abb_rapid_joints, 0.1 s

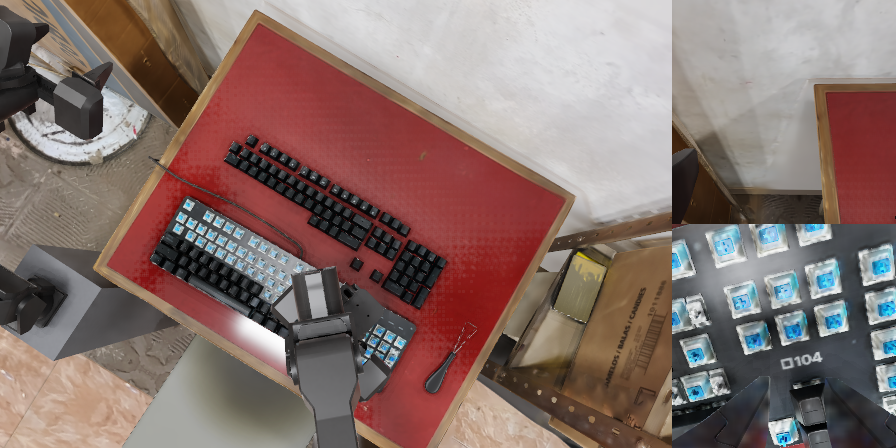R joints 42 95 62 -56 2 55, 216 -121 57, 5 0 -100, -22 -98 -1, 21. L joints 1 69 74 -43 -1 1, 352 320 290, 78 3 -63, 2 -100 -2, 86. Camera 292 -84 890, 8 6 -99, 53 -85 0
T_ROB_R: MoveAbsJ [41.8,94.6,62.3,-55.9,1.9,54.9], vmax, fine, tool0;
T_ROB_R: g_MoveTo 21.4;
T_ROB_L: MoveAbsJ [1.2,69.0,73.7,-43.4,-0.5,1.1], vmax, fine, tool0;
T_ROB_L: g_MoveTo 85.8;

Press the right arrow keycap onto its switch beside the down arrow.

T_ROB_R: MoveAbsJ [38.8,98.5,66.9,-57.2,1.1,66.0], vmax, fine, tool0;
T_ROB_R: g_MoveTo 22.3;
T_ROB_L: g_MoveTo 86.0;
